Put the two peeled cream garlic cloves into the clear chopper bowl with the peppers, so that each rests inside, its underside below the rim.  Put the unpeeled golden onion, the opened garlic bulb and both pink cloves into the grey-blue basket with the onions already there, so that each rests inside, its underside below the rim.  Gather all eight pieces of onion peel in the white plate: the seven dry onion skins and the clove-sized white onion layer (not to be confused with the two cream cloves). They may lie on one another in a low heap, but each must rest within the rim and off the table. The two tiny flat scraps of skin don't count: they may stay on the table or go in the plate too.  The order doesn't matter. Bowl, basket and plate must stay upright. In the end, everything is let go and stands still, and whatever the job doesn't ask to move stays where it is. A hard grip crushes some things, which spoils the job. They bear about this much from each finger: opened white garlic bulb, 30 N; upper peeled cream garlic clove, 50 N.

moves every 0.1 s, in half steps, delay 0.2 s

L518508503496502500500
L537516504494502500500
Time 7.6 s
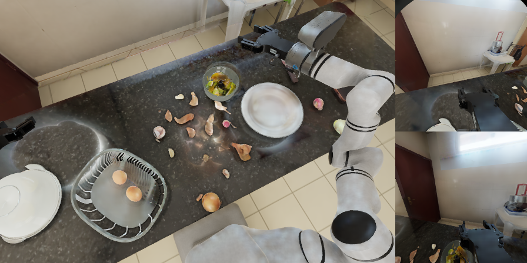C570 R535603366437526573576501565062e602626280 L391605297487559580598498518062e407597197

L572526509485508500500
L596538513476512501500
L613538515471514502500
L616538516470516501500
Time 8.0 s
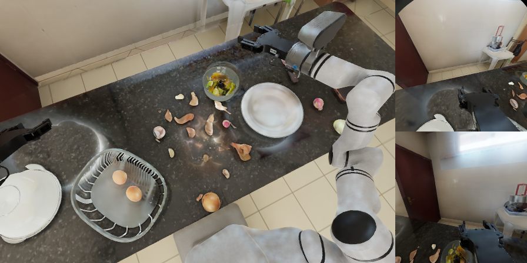C570 R535603366437526573576501565062e602626280 L400610297489566574599499516062e408595201

L616538516468518500500
L614538516468516500500
L616538516466516499500
L616538516466518499500
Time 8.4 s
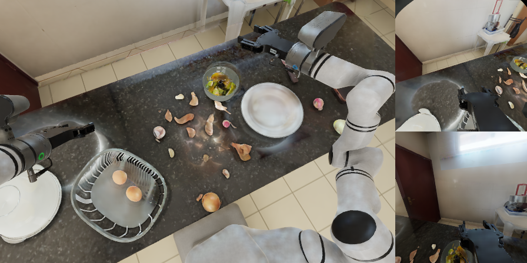C570 R535603366437526573576501565062e602626280 L422620300495582557600502507062e414588216

L619540515466518499500
L619544515468516498500
L613544515472512500500
L603542511477512499500
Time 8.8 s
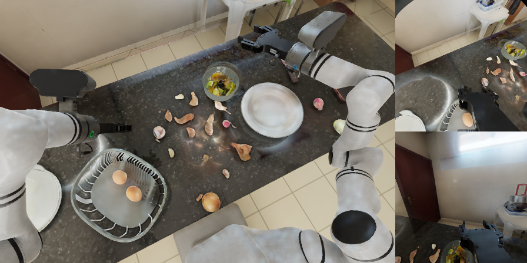C570 R535603366437526573576501565062e602626280 L441628302499592538600502497062e426582232

L574536508485508500500
L546528508491504501500
L520516504
L508506501
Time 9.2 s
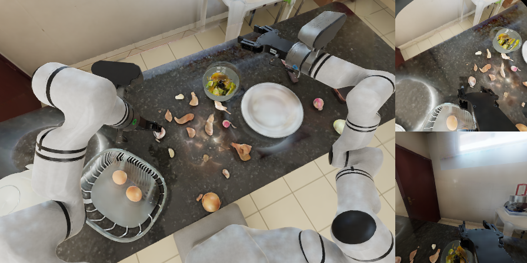C570 R535603366437526573576501565062e602626280 L461637304502598522599500489062e443580243

hold
hold
L507514509
L512528518
L511536515
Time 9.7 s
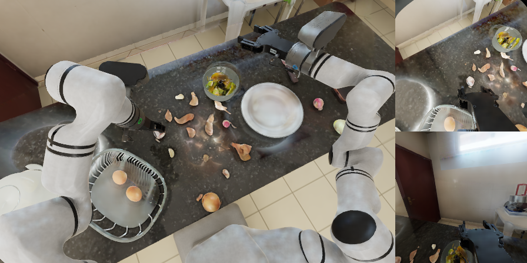C570 R535603366437526573576501565062e602626280 L463638305502598521599500488062e445581244

L509534510
L503522503
L502508501
hold
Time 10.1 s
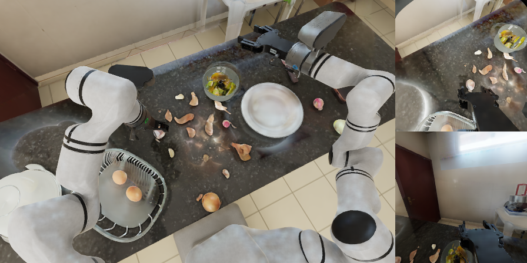C570 R535603366437526573576501565062e602626280 L465644307502598521599500489062e447584245

hold
L501522507500504500500
L502542512500506500500
L501554507498506499500
L501556507498506499500
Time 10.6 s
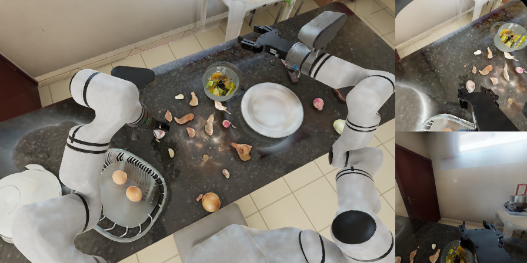C570 R535603366437526573576501565062e602626280 L465646308502598521599500487062e447585245

L502544505
L503532503
L501516503500500500494
L500506500500500500494
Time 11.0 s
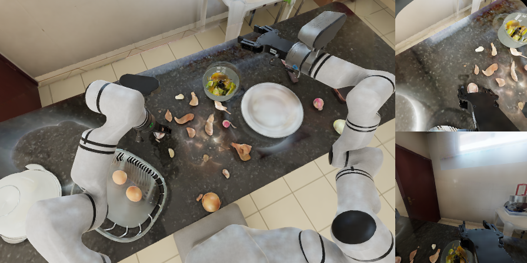C570 R535603366437526573576501565062e602626280 L465656310503598520599500484062e446591246

L500502500500500500487
L500500500500500500487
L499500502500500500487
L499500502500500500487
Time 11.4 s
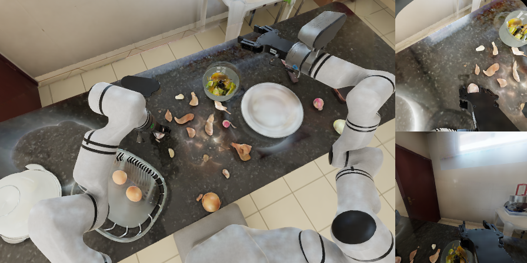C570 R535603366437526573576501565062e602626280 L465658310503598520599500484053e446592246

L500500500500500500487
L502500501500502500492
L500500500500500500493
L500500500500500500494
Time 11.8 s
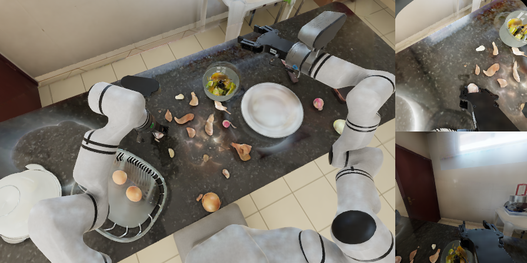C570 R535603366437526573576501565062e602626280 L465658310503598520599500483038e446592246

L500500500500500500494
L500500500500500500504
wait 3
L500476496
L498450488
L482420465
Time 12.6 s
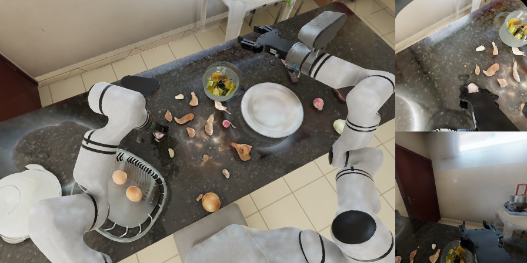C570 R535603366437526573576501565062e602626280 L465657310503598520599500483038e446591246

L463404442498500499500
L433420413495500502500
L419442395
L409470384495498502500
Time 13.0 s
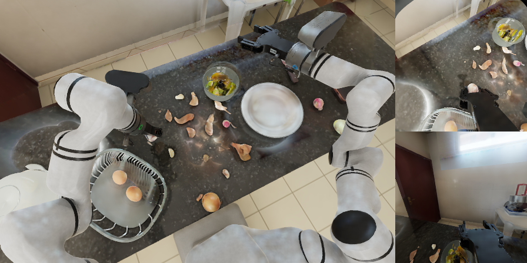C570 R535603366437526573576501565062e602626280 L461642301504598518598499483038e440585242

L405486382492498503500e405490415
L408506379492498503500e406492400
L407514383495498502500
L416546398495498502500
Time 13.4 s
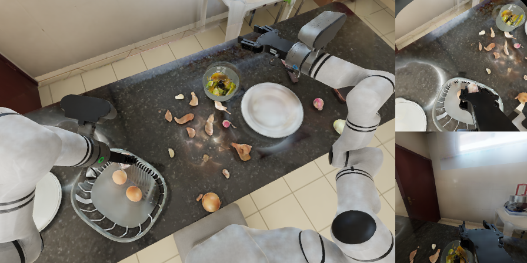C570 R535603366437526573576501565062e602626280 L445637277503599514598499482038e423585229

L429572409495496502500
L462578448e466522424
L487574484e484510455
L497548503
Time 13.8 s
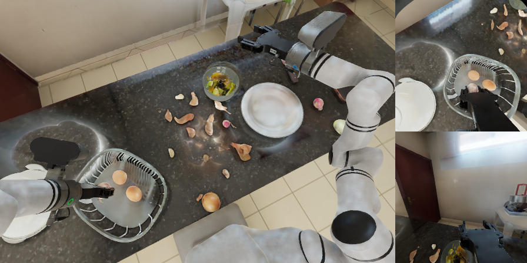C570 R535603366437526573576501565062e602626280 L431647259502599511599500483038e411590210

L497530501
L502516501498500499514
L502506501498500499513
L500500500500500500509
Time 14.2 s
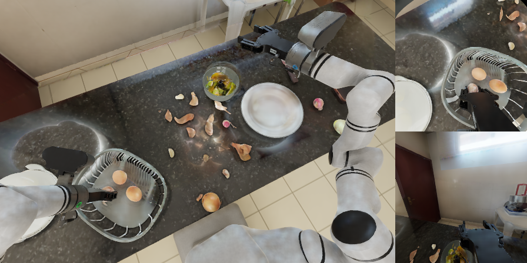C570 R535603366437526573576501565062e602626280 L430656258502599511599500484039e408593205

hold
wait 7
L501478498
L500454496
L521432496499490502500
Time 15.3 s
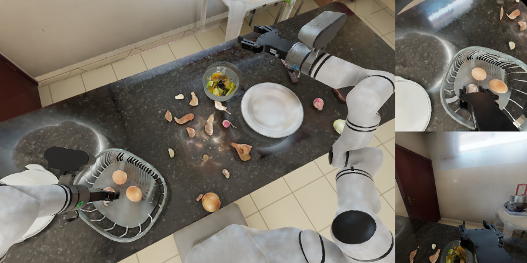C570 R535603366437526573576501565062e602626280 L430656258502599510599500483049e409592206

L543422494497480501500
L581436498497474501500e526426538
L603456496497466503500e536426549
L615468498499464504506
